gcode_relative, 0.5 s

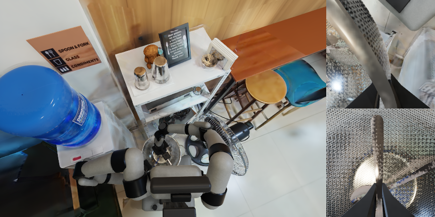R 163 39 -521, -41 -25 -88, -52 86 -1, 7. L 97 154 -544, 35 -20 -91, -54 75 -38, 11. Camera 36 56 680, 36 -2 -93, -3 -100 1

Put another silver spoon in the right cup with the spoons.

T1 G91 G1 X25.3 Y-5.0 Z72.2 A-11.9 B-6.0 C-17.2 S0.0
T2 G91 G1 X0.0 Y0.0 Z0.0 A0.0 B0.0 C0.0 S0.0
